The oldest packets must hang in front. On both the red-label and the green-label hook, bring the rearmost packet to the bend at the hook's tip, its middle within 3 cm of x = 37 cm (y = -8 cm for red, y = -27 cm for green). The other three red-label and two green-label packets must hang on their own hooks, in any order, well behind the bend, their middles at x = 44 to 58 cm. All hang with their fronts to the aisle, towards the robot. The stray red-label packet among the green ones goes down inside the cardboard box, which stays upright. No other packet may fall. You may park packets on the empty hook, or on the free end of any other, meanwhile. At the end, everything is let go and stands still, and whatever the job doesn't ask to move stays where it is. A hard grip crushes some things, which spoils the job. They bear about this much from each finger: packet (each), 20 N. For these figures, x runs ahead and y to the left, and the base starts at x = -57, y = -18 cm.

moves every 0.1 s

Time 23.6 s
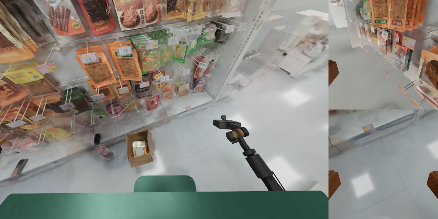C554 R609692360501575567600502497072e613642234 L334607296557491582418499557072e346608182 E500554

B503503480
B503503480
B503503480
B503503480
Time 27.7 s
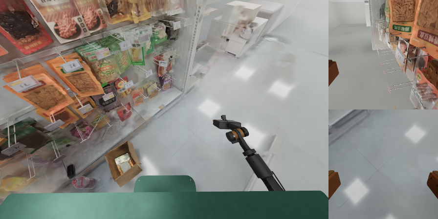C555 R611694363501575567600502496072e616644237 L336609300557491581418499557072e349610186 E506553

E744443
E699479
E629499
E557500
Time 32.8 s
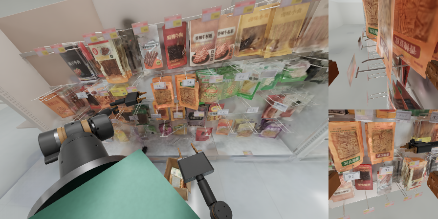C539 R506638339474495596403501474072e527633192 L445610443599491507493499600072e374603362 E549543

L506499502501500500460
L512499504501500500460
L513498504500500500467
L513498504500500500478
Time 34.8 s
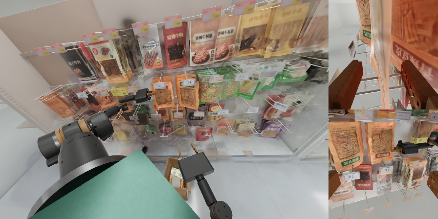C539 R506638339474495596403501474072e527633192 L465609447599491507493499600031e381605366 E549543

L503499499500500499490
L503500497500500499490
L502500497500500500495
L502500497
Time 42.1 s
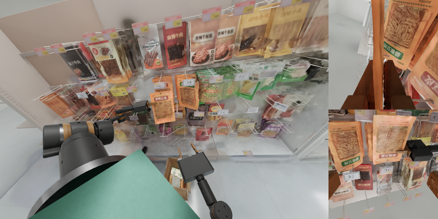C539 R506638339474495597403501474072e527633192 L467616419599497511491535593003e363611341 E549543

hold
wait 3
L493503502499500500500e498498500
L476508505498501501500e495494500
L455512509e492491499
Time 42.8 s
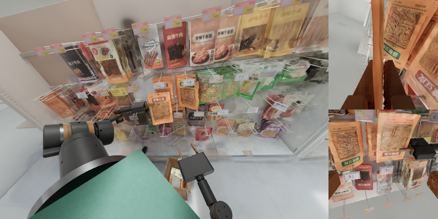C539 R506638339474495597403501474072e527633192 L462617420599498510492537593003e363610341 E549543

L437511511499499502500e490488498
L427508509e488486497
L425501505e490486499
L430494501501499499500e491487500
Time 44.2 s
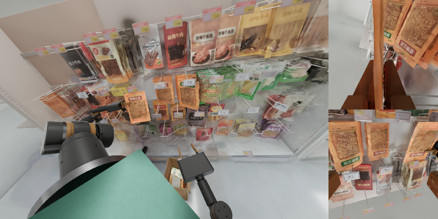C539 R509642338474495596403501474072e530636191 L420614423599497510492536593003e358603340 E549543

L501489502
L500493501
L500493502
L500491504
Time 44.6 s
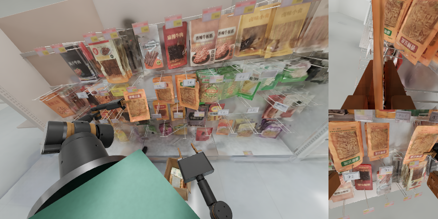C539 R508642338474495596403501474072e530636191 L420611424599497510492536593003e357602340 E549543

L500489506
L501491509
L501494510
L501497508
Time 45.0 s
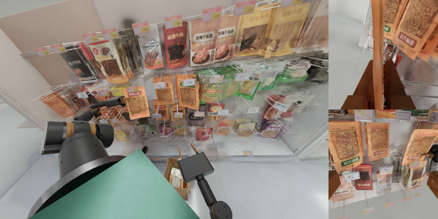C539 R508642338474495596403501474072e530636191 L420607427599497510491536593003e358600344 E549543

L501500506
L500500503
L500502501
L500504501
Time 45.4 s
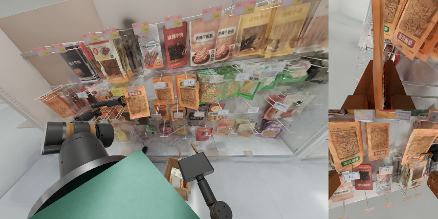C539 R508642338474495596403501474072e530636191 L420608429599497510491536593003e359600345 E549543

L500504501
L500503500
hold
L500502500
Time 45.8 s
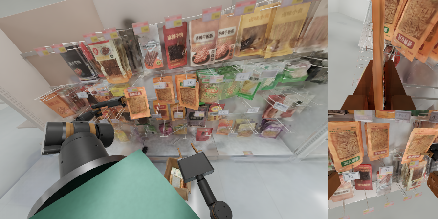C539 R508642338474495596403501474072e530636191 L420609429599497510492536593003e359600346 E549543

L500503500
L500502500
L500502500
L500502500
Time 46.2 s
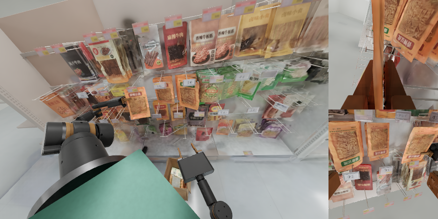C539 R508642338474495596403501474072e530636191 L421610429599497510492535593003e359600346 E549543

L500502500
L500502501
L500501502
L501500502
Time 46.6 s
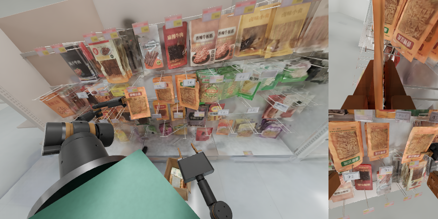C539 R508642338474495596403501474072e530636191 L421610429599497510492535593003e360600347 E549543

L501500502
L500500502
L500500503
hold
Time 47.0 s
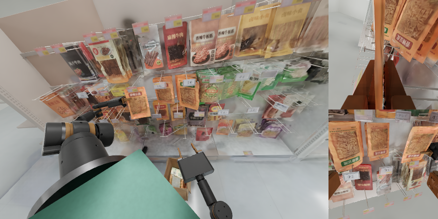C539 R509642338474495596403501474072e530636191 L421610430599497510492536593003e360600348 E549543

hold
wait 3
L501502502499501499500
L502504505
L503502510501500500500
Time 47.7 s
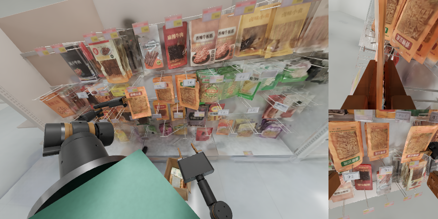C539 R509642338474495596403501474072e530636191 L421611431599496509493536593003e362600350 E549543

L502501513501499501500
L502500514501499501500
L502500514502499500500
L503500514
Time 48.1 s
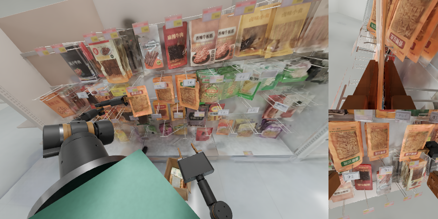C539 R508642338474495596403501474072e530636191 L422612437599496510491534594004e365598356 E549543

L502500512501499500500
L501500512504498500500
L501501513506499500500
L502501514506499500500
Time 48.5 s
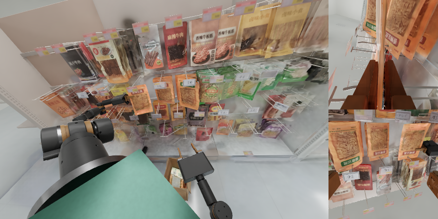C539 R509642338474495596403501474072e530636191 L422612443599496512490528595004e370598361 E549543

L502501513505499500500
L502500513506497499500
L503499515508494500500
L502501514508494501500
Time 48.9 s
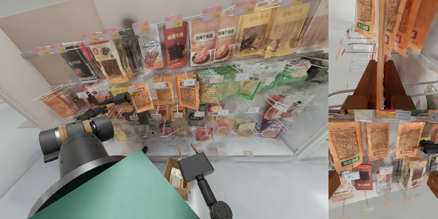C539 R509642338474495596403501474072e530636191 L423613449598496517484518597003e373598364 E549543

L501501507505497500500
L502500509505495500500
L502501513507492500500
L501501508505494500500
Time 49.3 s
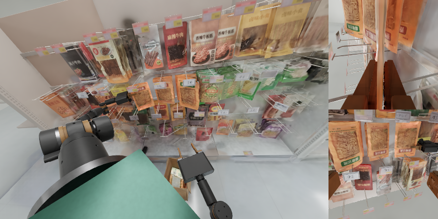C539 R509642338474495596403501474072e530636191 L424614454596494526475510596003e373600362 E549543

L501501508506494500500
L501501512508492500500
L502501514508491499500
L502500507504495499500
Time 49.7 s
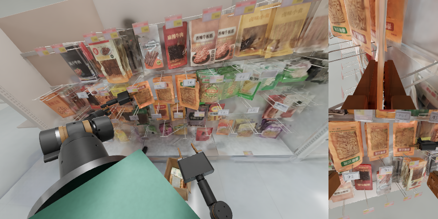C539 R509642338474495596403501474072e530636191 L424614458593491536464500593003e372605358 E549543

L502500507501494500500
L503501512501489500500
L503500506500493499500
L502501505500491500500
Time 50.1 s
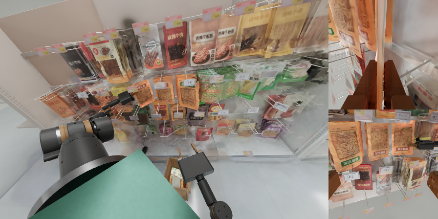C539 R509642338474495596403501474072e530636191 L425614462589490545455500589003e371609353 E549543

L503501508500487500500
L501502510500487500500
L503502512500488500500
L503500511500489499500
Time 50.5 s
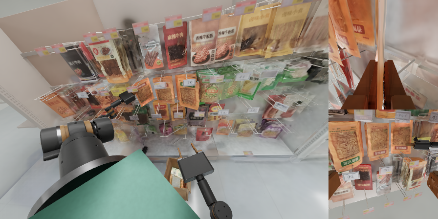C539 R509642338474495596403501474072e530636191 L427615468577491563436500577003e371616345 E549543

L503500511500489499500
L504501512500488500500
L504500509500494500500
L503499506
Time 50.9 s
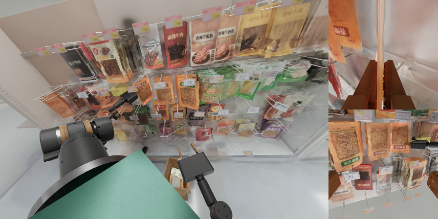C539 R509642338474495596403501474072e530636191 L428615472568491572427501569003e374621342 E549543

L501500504500500500517
L500500501501500500517
L500500500501500500510
hold
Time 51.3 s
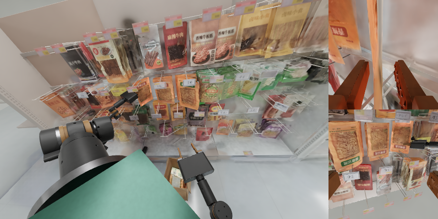C539 R509642338474495596403501474072e530636191 L428615473568490572427500569020e374621343 E549543

hold
hold
L496500495
L492501491
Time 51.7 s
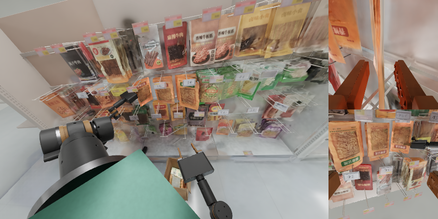C539 R509642338474495596403501474072e530636191 L427615472568490572427500569020e374621342 E549543

L490502490
L490501490
L490502490
L490502490
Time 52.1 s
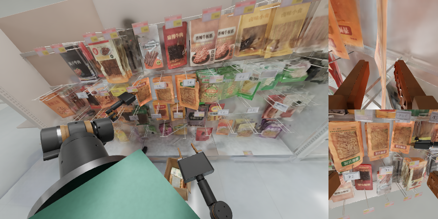C539 R506638339474495597403501474072e527633192 L421612469569490572427500569020e369617339 E549543

L490502490
L494501494
L497501493
L497500488
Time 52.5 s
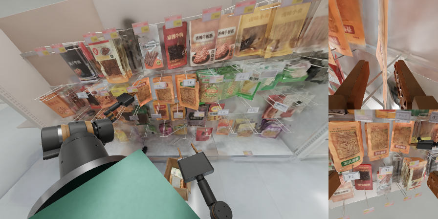C539 R509642338474495596403501474072e530636191 L421616464568490572427500569020e370622335 E549543

L496501486
L496501486
L496501486
L496501487
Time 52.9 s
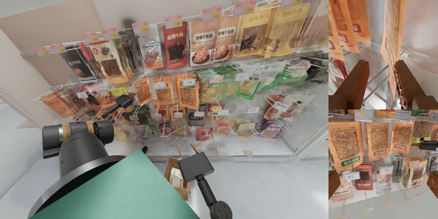C539 R509642338474495596403501474072e530636191 L419616457569490572428500569020e368623328 E549543

L497501488
L498500492
L497489479499500500527
L496478463500500500527
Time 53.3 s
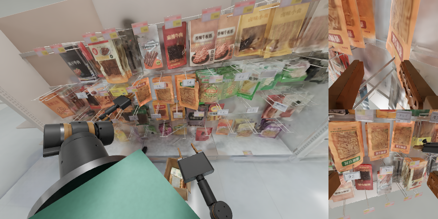C539 R506638339474495597403501474072e527633192 L417609451569490572428500569035e363618323 E549543

L497488477500500500518
L499499494499500500507
hold
hold
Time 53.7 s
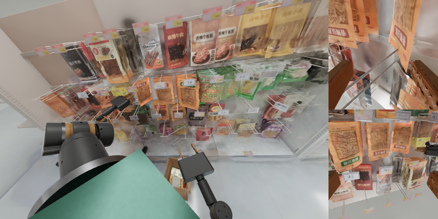C539 R509642338474495596403501474072e530636191 L417611446568490572427501569047e364622318 E549543

hold
L510504504500503499500e504502509
L537511512500511498500e511503532
L563514520500518498500e520500556
L576510523500522499500e526493570
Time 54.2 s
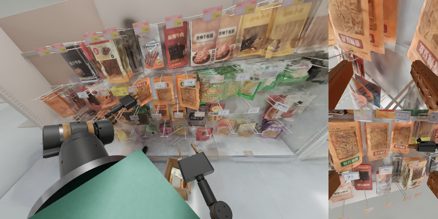C539 R509642338474495596403501474072e530636191 L437617451581490557442503582047e369621332 E549543

L570501521501522501500e527484571
L555495516502518502500e524480559
L532492510502511502500e516484537
L511492506501504501500e506493515
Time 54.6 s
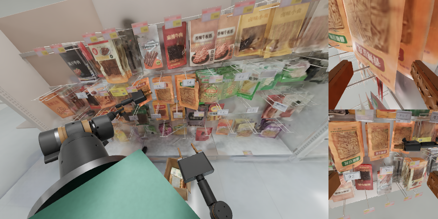C539 R506638339474495597403501474072e527633192 L454611458592491537462499593047e375611355 E549543

L502497502
hold
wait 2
L505499502
L511499504
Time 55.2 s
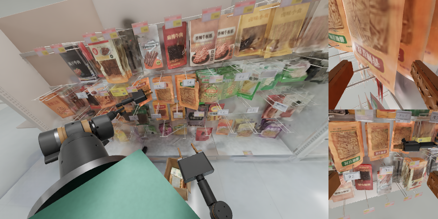C539 R506638339474495597403501474072e527633192 L455611458593491537463499593047e375611356 E549543

L512498504
L512497504
L510498504
L509498503
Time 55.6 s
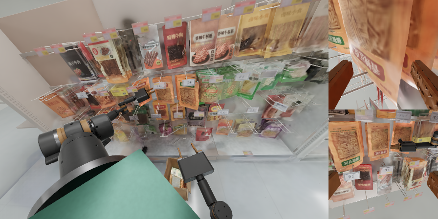C539 R506638339474495597403501474072e527633192 L461610460593491536463500593047e378611358 E549543

L509498504
L509498504
L509499503
L508499503
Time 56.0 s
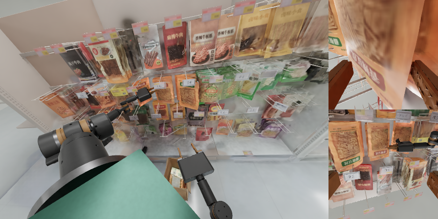C539 R506638339474495597403501474072e527633192 L465610462593491536463500593047e380611360 E549543

L506498503
L506498502
L503499501
L501500498501502500491
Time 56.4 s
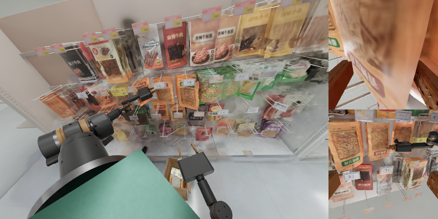C539 R506638339474495597403501474072e527633192 L466610462593491536464499593045e381610361 E549543

L501500495501505500491
L501499495500505500500
L500498499
L500500498500503500491
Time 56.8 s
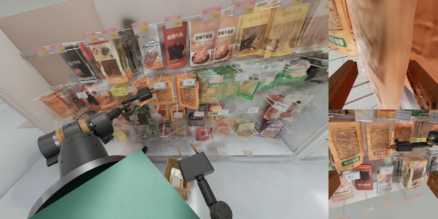C539 R506638339474495597403501474072e527633192 L467610461595491530469499595037e382609363 E549543

L500500496500505500491
L501499497500505500500
hold
L500499499500502500492
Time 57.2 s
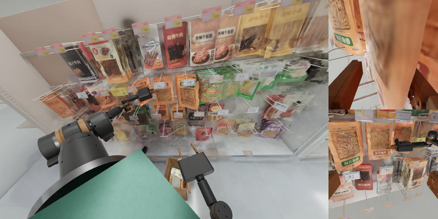C539 R506638339474495597403501474072e527633192 L467610459596491525475500597029e383607366 E549543

L500499498500503500492
L501499498501503500500
L501499498
L501499498500502500500
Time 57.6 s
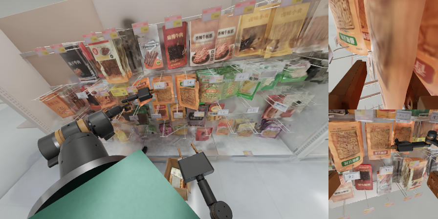C539 R506638339474495597403501474072e527633192 L468610458597491521479499598024e384605368 E549543

L501500498500503500500
L501499498500503500489
L502499498500503500489
L502499498500503500495
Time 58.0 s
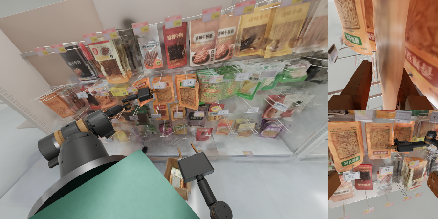C539 R506638339474495597403501474072e527633192 L468610457598491516484499599015e385604370 E549543

L501499499500503500500
L501499499500503500500
L502499499
L501499499500501500491
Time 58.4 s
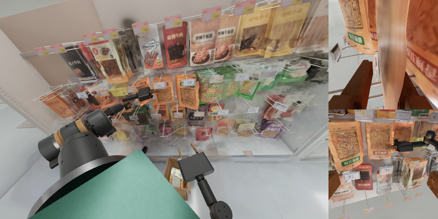C539 R506638339474495597403501474072e527633192 L469610456599491513487500599011e387602372 E549543

L499500500500501500491
hold
hold
hold
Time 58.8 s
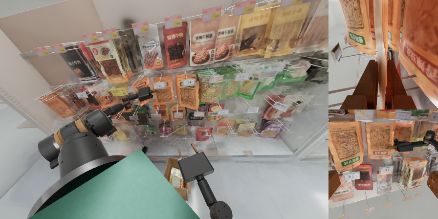C539 R506638339474495597403501474072e527633192 L469610456599491512488500599004e387602372 E549543

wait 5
L500498494498500500500
L500497488495500500500
L498498486494500501500
L498498486493500501500
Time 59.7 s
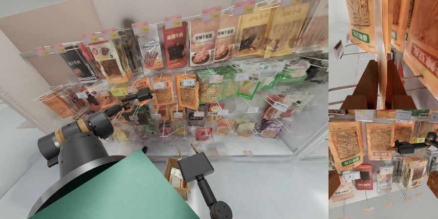C539 R506638339474495597403501474072e527633192 L469609453599492512488505599004e382603369 E549543

L498498488494500501500
L498499487495500501500
L499499486494500500500
L499499486493500500500
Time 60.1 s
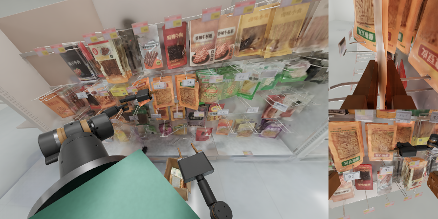C539 R506638339474495597403501474072e527633192 L468607446599494513488516598004e376604363 E549543

L498499486494500501500
L498499487495500501500
L499499487494502500500
L499498486493503500500
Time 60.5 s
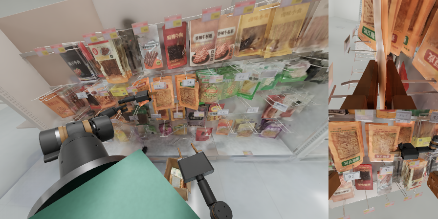C539 R506638339474495597403501474072e527633192 L468607441599496512489525596004e371604359 E549543

L498498487493502500500
L498499486493502500500
L499499490495502500500
L499499490497503500500
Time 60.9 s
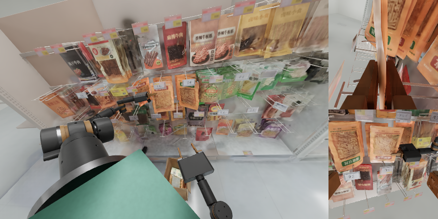C539 R506638339474495597403501474072e527633192 L467606436600496509493533594004e368603357 E549543

L499499487498503499500
L499500486498503499500
L499499486498504499500
L498499488498503499500
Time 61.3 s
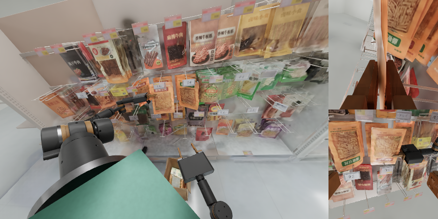C539 R506638339474495597403501474072e527633192 L467605430600495504498535593004e367602355 E549543

L499497489
L499495488
L499497491
L499497492
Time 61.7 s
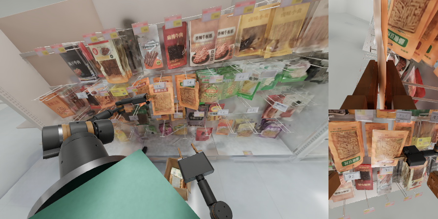C539 R506638339474495597403501474072e527633192 L467603425600495503499536593004e364603352 E549543

L499496491
L499498490
L499500489
L499504493
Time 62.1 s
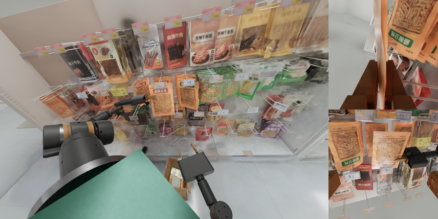C539 R506638339474495597403501474072e527633192 L467603421600495503499536593004e363604349 E549543

L499507496
L499508498
L499508498
L500508498
